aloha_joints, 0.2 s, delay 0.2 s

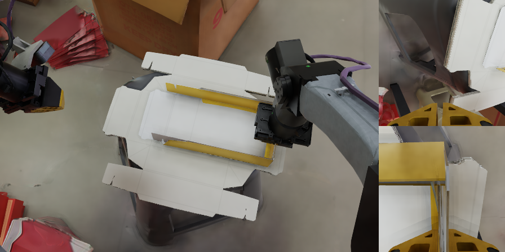R joints 14 116 78 -52 0 22, 354 -140 24, -1 0 -100, -13 -99 0, 3. L joints 22 119 92 -72 29 17, 361 288 86, 4 -51 -86, 11 -85 51, 0. Camera 118 7 700, 34 4 -94, 10 -99 0
[0.380, 2.081, 1.603, -1.261, 0.506, 0.298, 0.00, 0.250, 2.033, 1.367, -0.913, -0.001, 0.379, 0.03]

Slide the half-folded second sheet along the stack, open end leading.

[0.380, 2.081, 1.603, -1.261, 0.506, 0.298, 0.00, 0.275, 2.032, 1.421, -0.971, 0.001, 0.389, 0.00]
